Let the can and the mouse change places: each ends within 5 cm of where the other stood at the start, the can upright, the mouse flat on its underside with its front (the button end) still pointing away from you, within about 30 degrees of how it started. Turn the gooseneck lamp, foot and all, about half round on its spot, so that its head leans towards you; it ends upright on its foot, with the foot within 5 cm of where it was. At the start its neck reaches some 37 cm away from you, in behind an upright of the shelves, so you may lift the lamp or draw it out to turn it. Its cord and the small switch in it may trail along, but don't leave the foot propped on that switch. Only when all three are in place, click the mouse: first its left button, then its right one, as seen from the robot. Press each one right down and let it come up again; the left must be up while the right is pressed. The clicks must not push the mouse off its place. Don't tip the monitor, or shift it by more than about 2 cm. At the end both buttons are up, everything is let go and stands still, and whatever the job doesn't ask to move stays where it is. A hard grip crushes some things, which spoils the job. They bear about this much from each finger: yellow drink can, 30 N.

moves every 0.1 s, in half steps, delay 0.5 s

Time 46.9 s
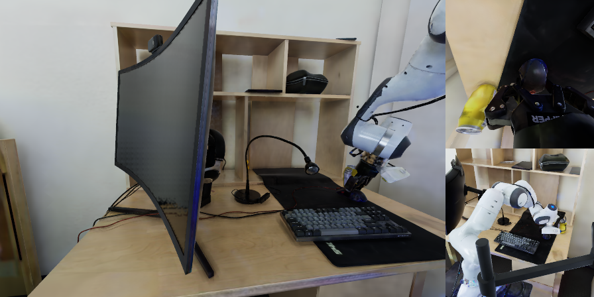C510 R642585436484594531411500455069e621456328

R503522505
R503518505
R503512505
R503506505
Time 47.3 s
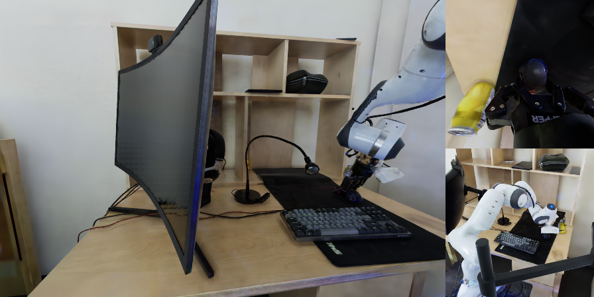C510 R641587438484594531410500456069e620458329

R501504502
R502504501
R502504499
R502504499
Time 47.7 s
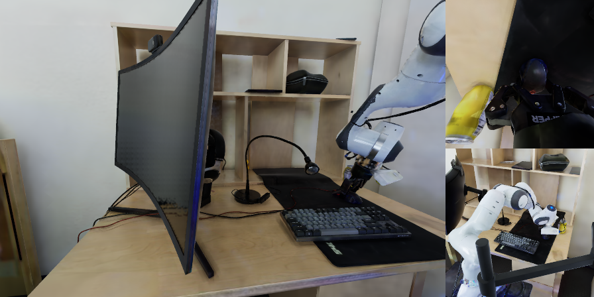C510 R641589439484594531410499455069e620459330

R502504499
R502504499
R503504497
R501504496
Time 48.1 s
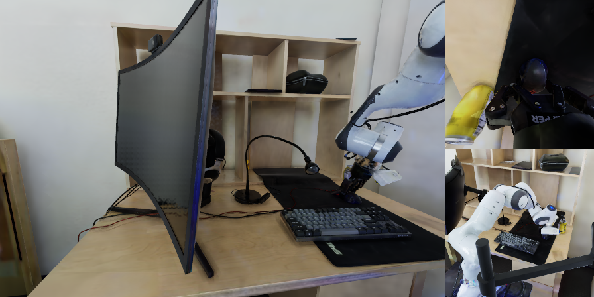C510 R640589439484594531410500456069e620460331

R501504496
R501504496
R501504496
R501504496
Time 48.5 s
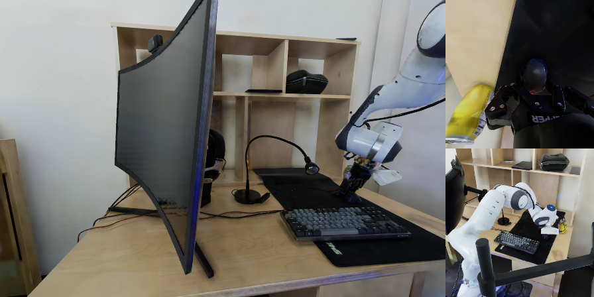C510 R641589439485594531410500456069e620460331

R501504496
R501504496
R501504496
R501504496498502499520
R501504496498502499520
R501504496498500499520
R498500499500500500514
R495490505502500501505
R493482509
R495482509
R496486505
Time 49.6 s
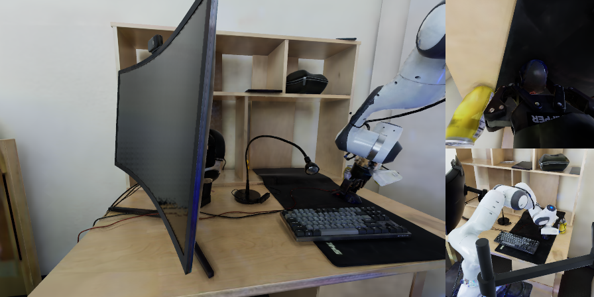C510 R641591438485594530410500457079e619460331

R498488501
R497492497
R497496495
R497498495
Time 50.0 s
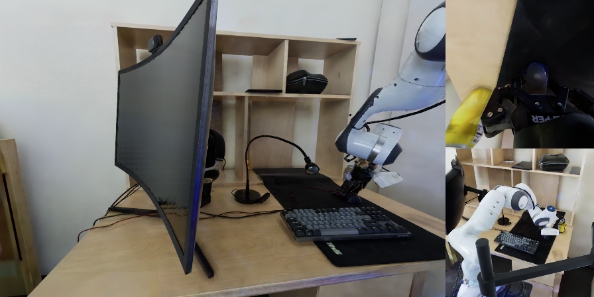C510 R641591438486595529410500457089e619461331

R496474493
R498450493
R501408496
R503376497498502501500
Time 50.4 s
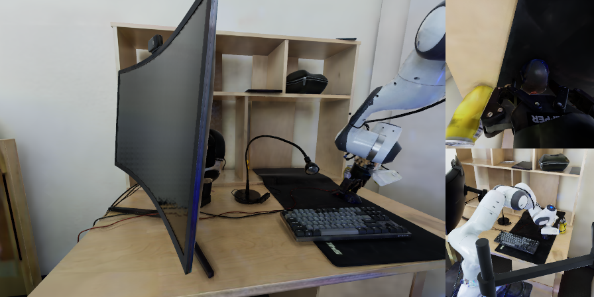C510 R641590440486594530410500457089e619460331

R510356501498506501500
R516348502496508501500
R535368522496516501500
R552390544496524501500
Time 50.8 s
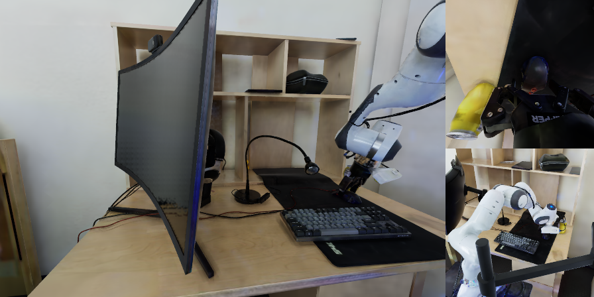C510 R641587441486594531410501457089e619459330

R565434564498528499500
R570474576498530499500
R570504584498530499500
R551522570499520498500
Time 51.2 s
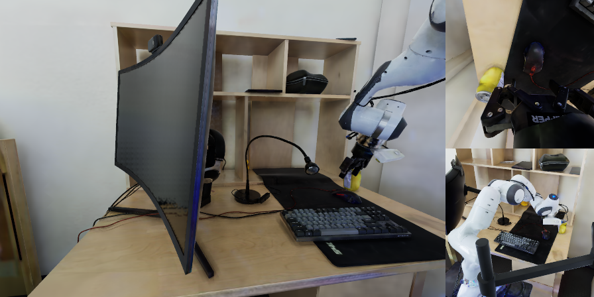C510 R643566444486593533408500460089e618450325

R548528572499518498500
R545524569499516498500
R544518566499516498500
R543514562499514498500
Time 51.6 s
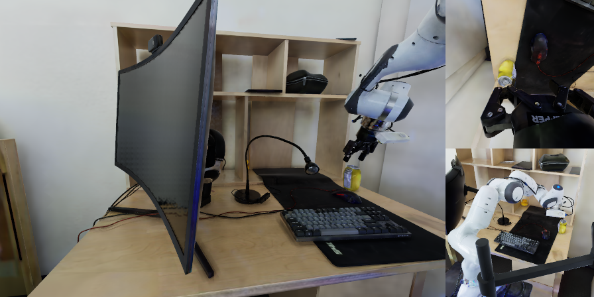C510 R653551451490593535403499477089e618450324

R537516554499512498500
R528516541499508498500
R525516536
R522516531499504498500
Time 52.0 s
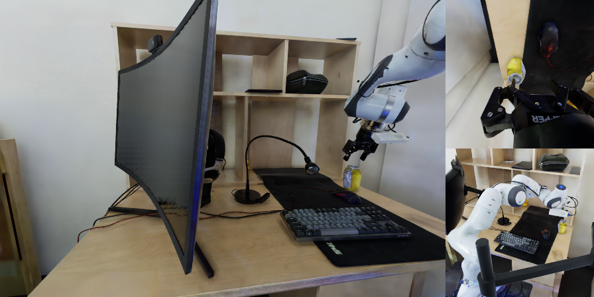C510 R658552458494593536401499485089e620456329

R523514529
R523514527499504498500
R522514527499504498500
R522514527496504499500
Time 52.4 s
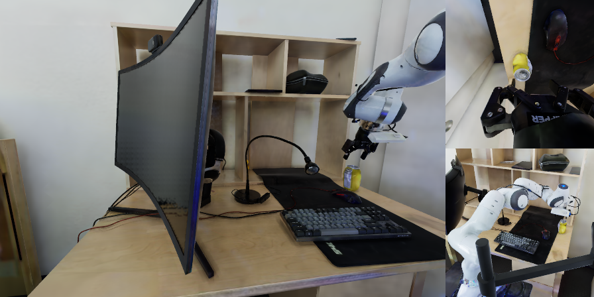C510 R662553463496593537400499492089e621463332

R517516521
R514514518
R511516513
R507514510
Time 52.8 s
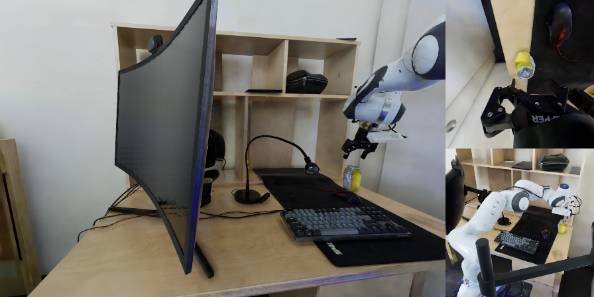C510 R664553466498593538400499495089e622467334

R506514508
R506514508
R506510508
R506504510
